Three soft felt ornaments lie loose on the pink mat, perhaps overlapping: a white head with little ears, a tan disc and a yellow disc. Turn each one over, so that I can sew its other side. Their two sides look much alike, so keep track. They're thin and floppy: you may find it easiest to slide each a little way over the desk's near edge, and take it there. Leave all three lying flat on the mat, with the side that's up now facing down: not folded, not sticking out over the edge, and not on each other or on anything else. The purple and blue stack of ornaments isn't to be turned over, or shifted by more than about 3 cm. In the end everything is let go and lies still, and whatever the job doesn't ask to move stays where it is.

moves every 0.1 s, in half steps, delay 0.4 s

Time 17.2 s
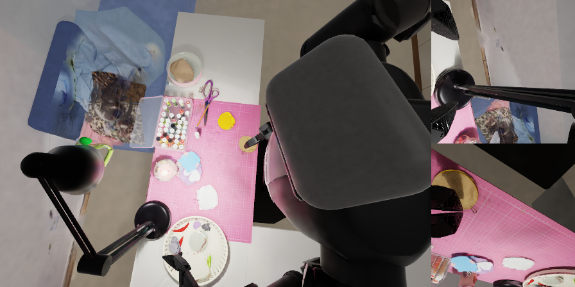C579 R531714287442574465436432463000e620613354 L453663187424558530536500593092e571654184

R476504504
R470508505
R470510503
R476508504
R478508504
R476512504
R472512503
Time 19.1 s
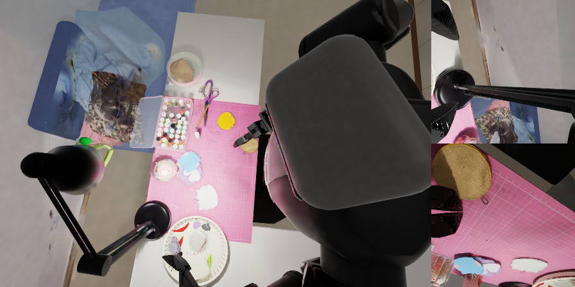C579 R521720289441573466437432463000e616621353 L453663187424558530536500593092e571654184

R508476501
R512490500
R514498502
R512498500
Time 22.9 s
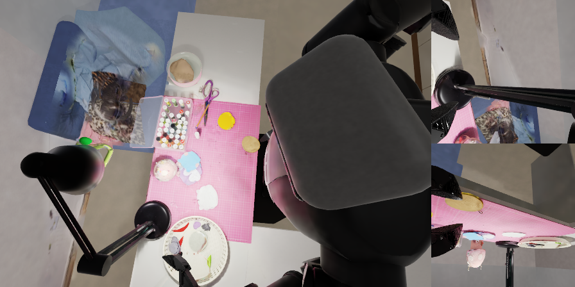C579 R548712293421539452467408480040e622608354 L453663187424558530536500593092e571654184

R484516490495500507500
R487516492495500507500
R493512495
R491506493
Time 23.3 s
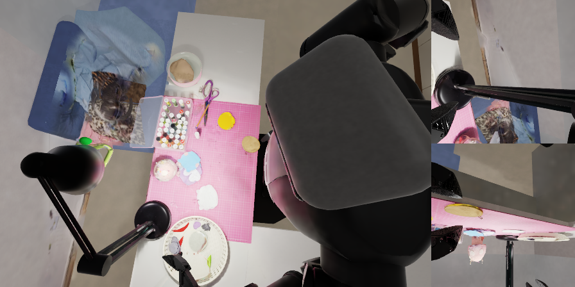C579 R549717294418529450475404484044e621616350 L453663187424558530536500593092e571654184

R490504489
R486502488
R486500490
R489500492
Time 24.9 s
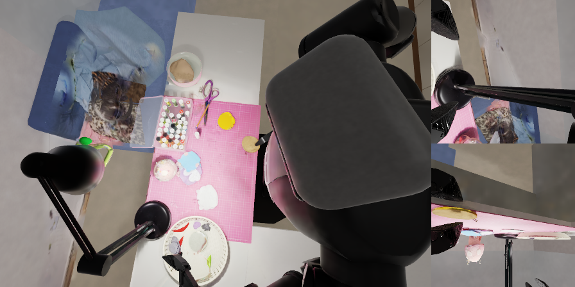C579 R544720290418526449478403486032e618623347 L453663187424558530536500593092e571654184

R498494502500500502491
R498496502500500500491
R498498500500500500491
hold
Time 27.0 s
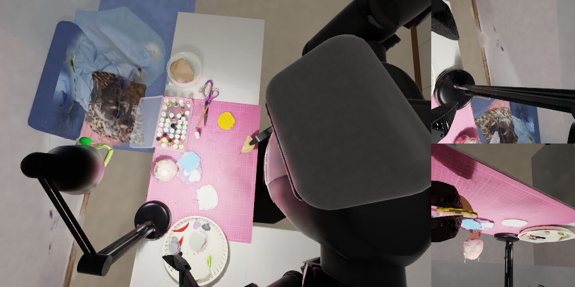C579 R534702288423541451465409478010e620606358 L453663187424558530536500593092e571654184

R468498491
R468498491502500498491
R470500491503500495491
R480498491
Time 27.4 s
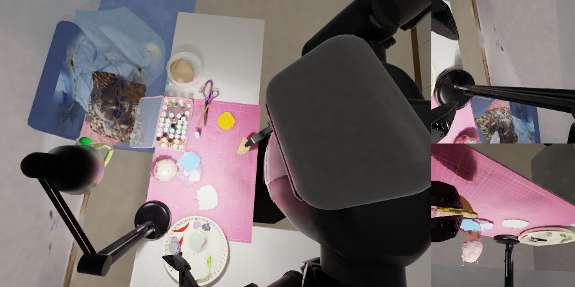C579 R529702286425546452462411475010e619609358 L453663187424558530536500593092e571654184

R482496491500500498491
R478500489501500496491
R470498489501500496491
R470498489501500496491
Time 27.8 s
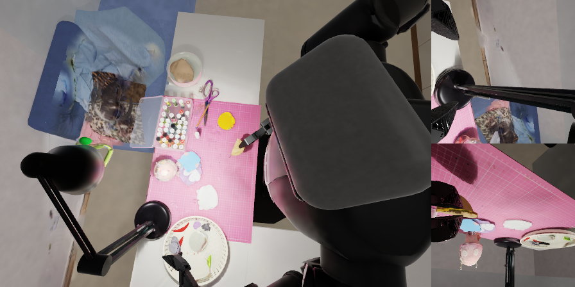C579 R524702285426548453460412473010e618611358 L453663187424558530536500593092e571654184

R470498489503500495491
R470498489
R470498489502500498491
R481500493
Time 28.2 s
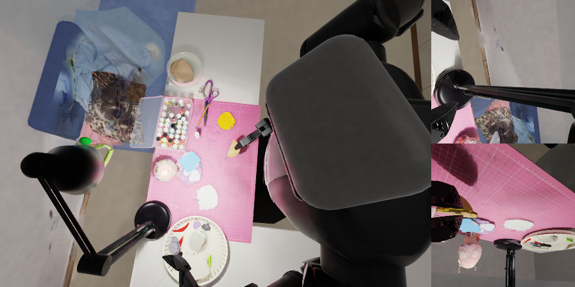C579 R519703283428552453457414472009e617615357 L453663187424558530536500593092e571654184

R480496491500500498491
R478500489501498494491
R470498489501498496491
R476496492
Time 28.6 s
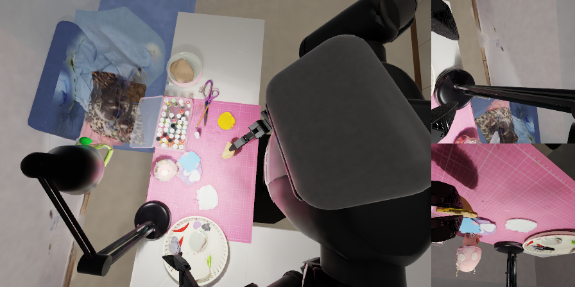C579 R514703282429554455455416470009e616618356 L453663187424558530536500593092e571654184

R491496493468528479491
R499498496436554456491
R500500500427564449491
R499500504427564451491
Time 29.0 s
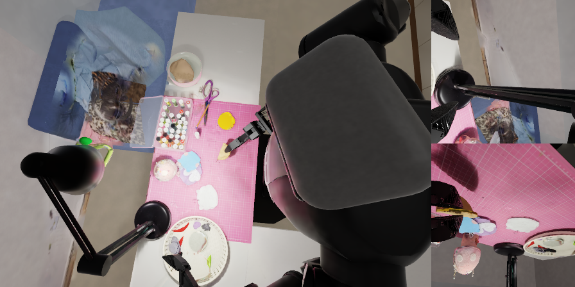C579 R509703280431557455453418468009e615622354 L453663187424558530536500593092e571654184

R500500502427564451491
R501502504427562451491
R500500502425562451491
R501500506427564451491
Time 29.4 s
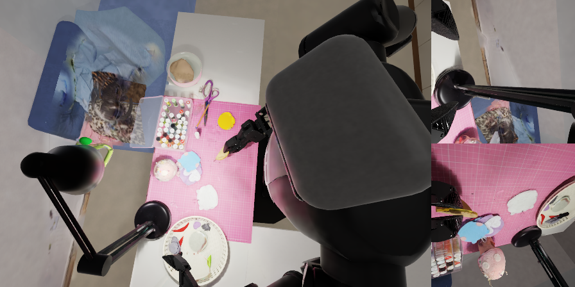C579 R509703279432557454428435526009e618622347 L453663187424558530536500593092e571654184

R499498504427564449491e517494430
R498498502427564451491e508496438
R496496503427564453491
R497498505427564451491
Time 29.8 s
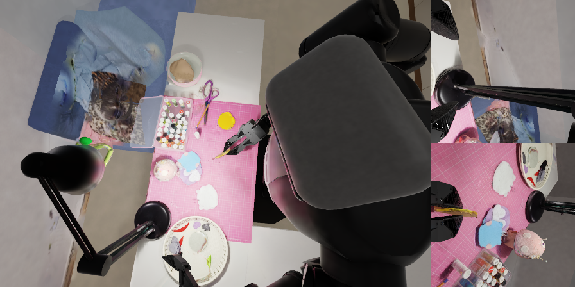C579 R509703279432557454445500583009e625621329 L453663187424558530536500593092e571654184

R495496509432560454491e494508475
R494498511439556459491e495510509
R501504506447544464491
R503506504456536469491
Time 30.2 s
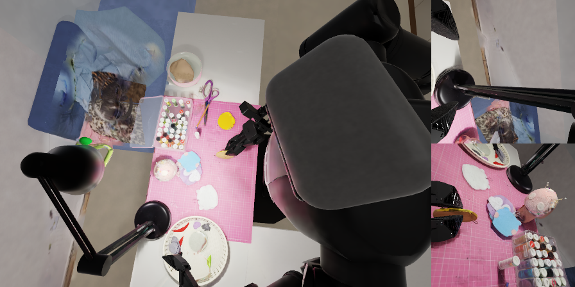C579 R510703278433558454498561579009e627621316 L453663187424558530536500593092e571654184

R497504507470528479491e498504512
R501504504479518485491e501500518
R513510504489508492491
R516516512
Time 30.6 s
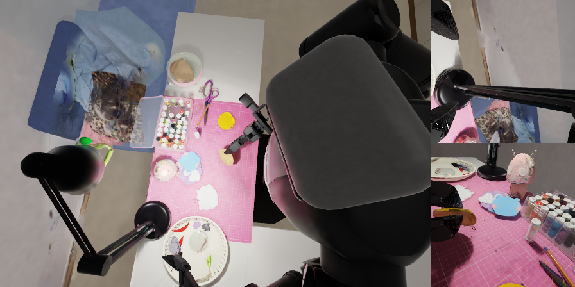C579 R509702279432557454539581543009e626622314 L453663187424558530536500593092e571654184

R519520519e504492552
R519520519e503490566
R526520510
R524518510
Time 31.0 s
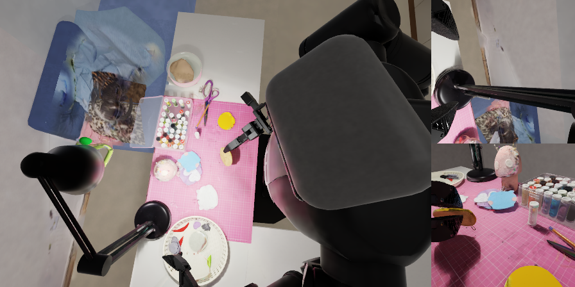C579 R509703281432557455548582532009e626622316 L453663187424558530536500593092e571654184

R514512512e497492545
R514512514e495492556
R524516508
R524518512
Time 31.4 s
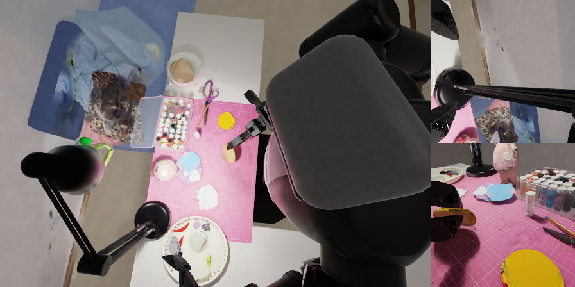C579 R513707284432557455548582532009e626620325 L453663187424558530536500593092e571654184

R519516517
R517514517e496490537
R517514515e494490539
R519512507
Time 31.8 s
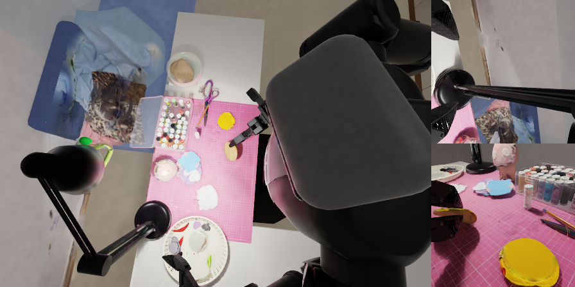C579 R515709287432557455548582532009e626619332 L453663187424558530536500593092e571654184

R517510507
R511508508
R510508509
R510508509
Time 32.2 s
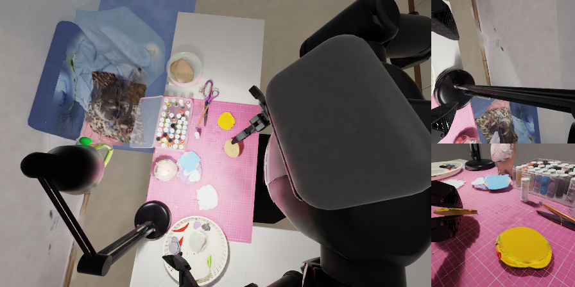C579 R518712291432557455548582532009e626617337 L453663187424558530536500593092e571654184

R511508508e497496517
R510508509e497496517
R511506504
R511506504
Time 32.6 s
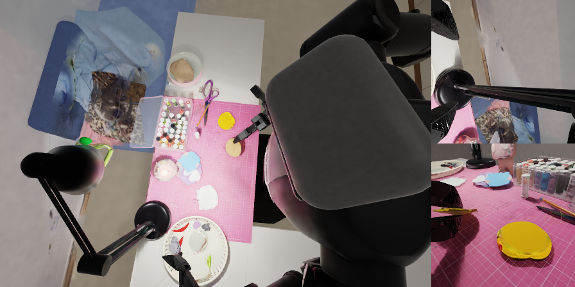C579 R520713292432557455548582532009e626617338 L453663187424558530536500593092e571654184

R511506506
R509508507
R510508509
R508506509
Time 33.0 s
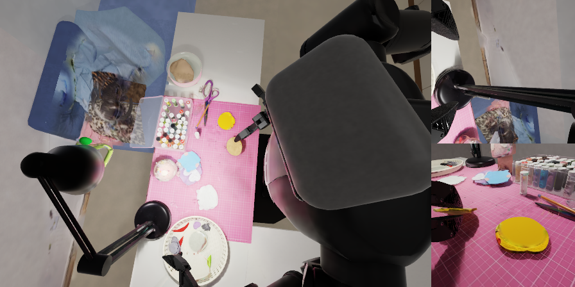C579 R521714294432557455548582532009e625616340 L453663187424558530536500593092e571654184

R508506509
R507506505
R509502505
R509498507
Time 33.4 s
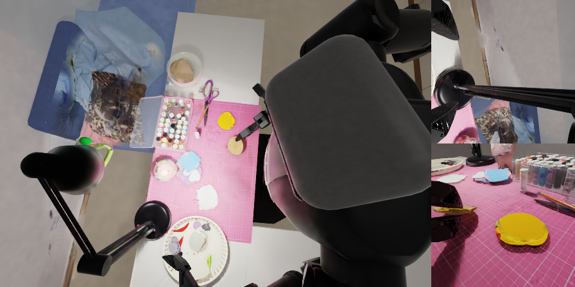C579 R522715295432557455548582532009e625616341 L453663187424558530536500593092e571654184

R507498505
hold
hold
hold
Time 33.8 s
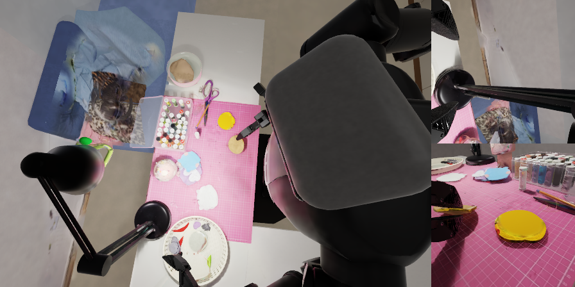C579 R524715296432558455548582532009e625615341 L453663187424558530536500593092e571654184

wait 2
R500500500505500493517 L503508508494506501491
R500500500508500487517 L507516515490510504491
R498496498510500486514 L511526520488512502492
R500498498510500486506 L513528520488512500500
R498498498507500491500 L510518514492508499500e527484477
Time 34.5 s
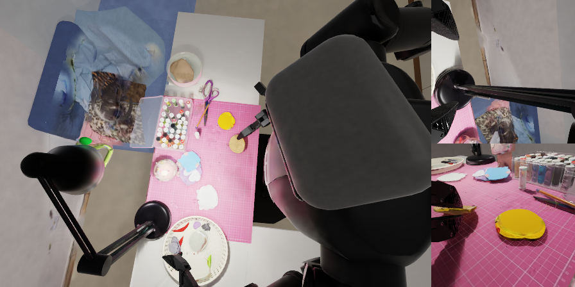C579 R524715297433560456550580533011e626614341 L453662188424557530538502593091e573653184

R497498496505500491511 L508518513492508501490e528480473
R499502496508500487511 L510518514488510502490
R495500495510500484508 L513526518486512502492
R493498493510500486500 L511524520486514502500
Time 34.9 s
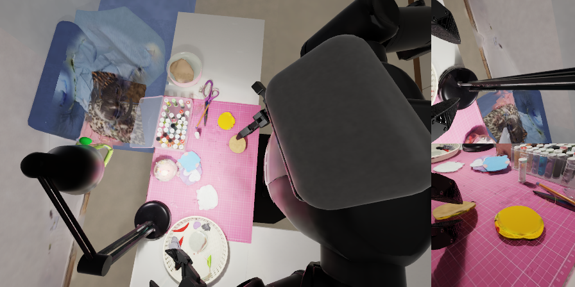C579 R524715297439568460557573538025e626614341 L454666191425558531544509589083e578651183

R491496495505500493500 L510520514492508499500
R498500498505500491500 L509518515492508501491
R507504503508500487500 L509520519488512504491e519474467
R504500501510500486500 L513526520488512502492e518470459
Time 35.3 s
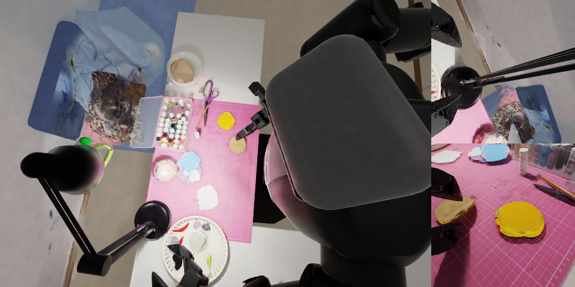C579 R525716297448578466565563543035e626615340 L456670195426559532551519584074e583647179

R506502501510500484500 L515526520486514500500
R502500500505500491500 L511520516492510499500
R507494503 L509518515492508501490
R518492511502500498500 L509520515488510502491
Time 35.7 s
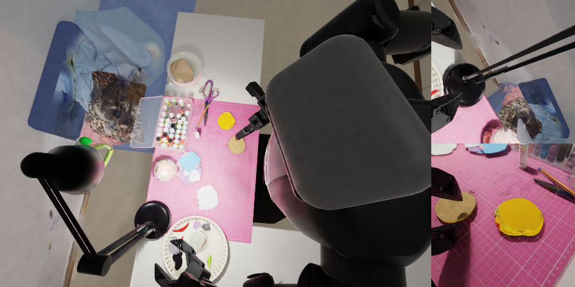C579 R525717298454583469569555546035e625616339 L457673197426559532555525580066e587644175

R525492516 L511524520488512502493
R525492516e507472517 L511524520488512502500
R520496511502500498500 L511520516490510500500
R515488508500500500500 L509518515492510501490
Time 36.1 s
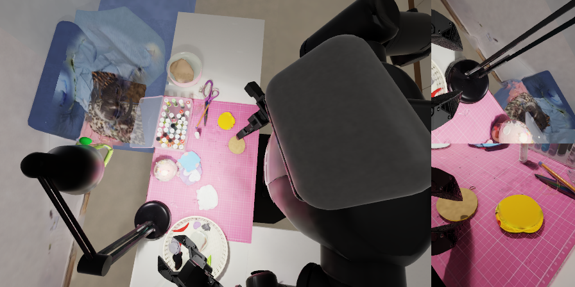C579 R528716299459587472572550548035e626616339 L459677201428561533561532572058e589640170

R511478508 L507516515490510504490
R516476510498500502500 L510522514490510502492
R514476510497500505500 L511520518490510502500
R516476512497500505500 L511520516490510500500
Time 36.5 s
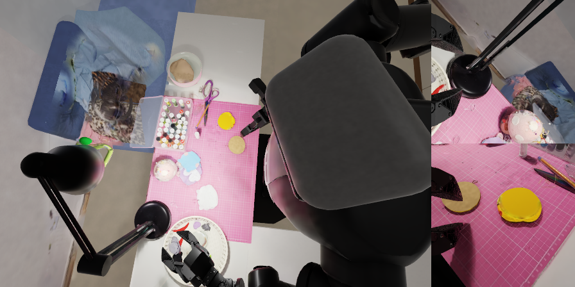C579 R531714301459587473573549548035e627611342 L460680204429562534565538566055e589638167

R511484508 L509514515494508499500
R507488505497500505500 L507514515492508501490
R502484502492500511500 L509520517488510504490
R505484505492500513500 L514524522486514502492
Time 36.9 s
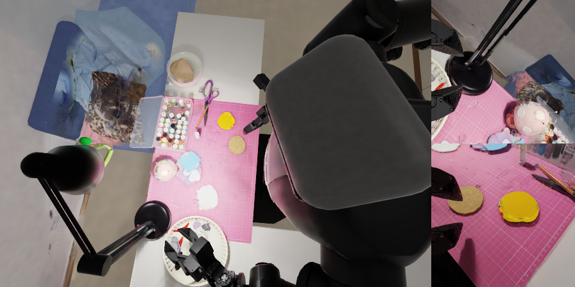C579 R533709303456585471571552547035e629604343 L462683207430563534568544559046e589636164

R509486507492500511500 L514526522486514502500
R509492505495500507500 L509516517492508501500
R507494505495500507500 L509518517492508501490
R505486503492500511500 L507518517488512504490
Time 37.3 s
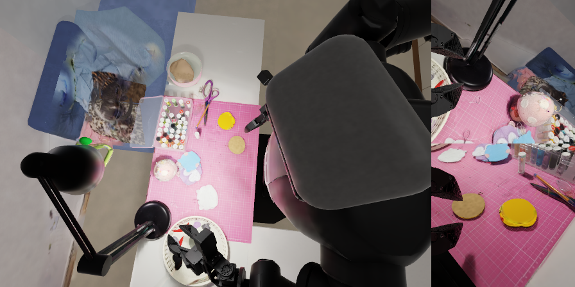C579 R533705303450580467567559544035e630599344 L463686210431565534571549551038e588635161

R507486507492500511500 L511522520488514502492
R507486507492500511500 L511522520488512502500
R505492505495500509500 L507516517492508501500
R507492505495500509495 L507516517492510501491
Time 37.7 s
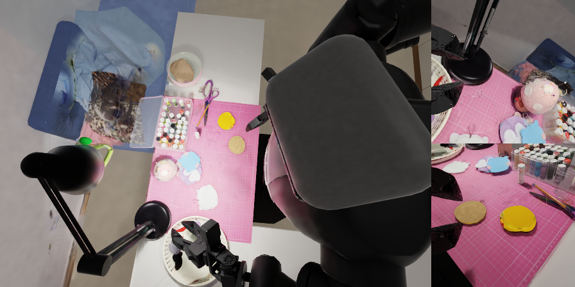C579 R534702303444574463562567541035e631594345 L465690213433566533573554542032e586634159

R505486503494500511495 L507518517488512504491
R507486505492500511500 L509522521487512504493
R505484505492500513500 L512522522488512502500
R507494505495500507500 L509516515492510501500
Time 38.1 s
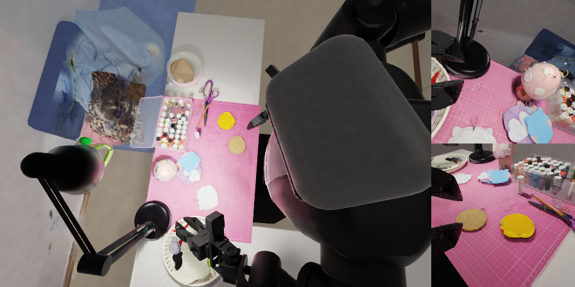C579 R534698304437565458554576536034e631591346 L467694217434567534575558531025e583633156

R507502503516486512500 L508516513490510502490
R502502502534472521500 L509518517486512502490
R500500498536468524500 L512522522486514502493
R502500498532472521500e507502481 L509522521488514502500
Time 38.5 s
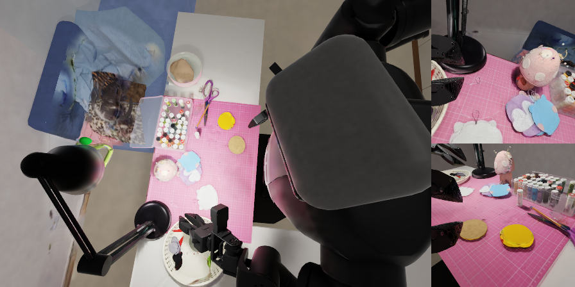C579 R534694304432558455548582532031e631589346 L468697220435568533576562521019e580634155

R502500498534470523500e509500478 L511522518486514502491
R498500500541468528500 L509522519485514505491
R498500498541466530500 L512524522486516502495
R501502496528476520500 L509518517490512502500
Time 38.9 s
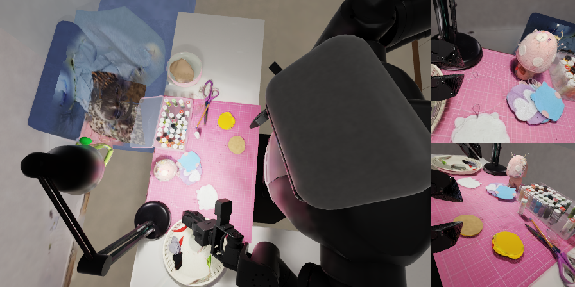C579 R535695305432558455528577557031e631589346 L470700223436570532576565509009e577634154

R504504497523480515500 L506516513492508501500
R502502500525480514500 L509520515492508501500
R502502500523482515500 L509520517492508501500
R502504500520484513500 L509518515494506501500
